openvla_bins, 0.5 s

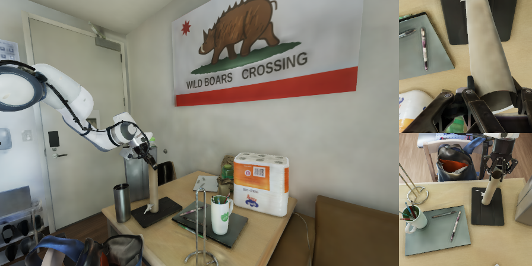R -265 198 926, 38 85 37, -61 -7 79, 43. Camera 568, -2 -99 -11

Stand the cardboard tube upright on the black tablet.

128 129 128 128 129 128 10
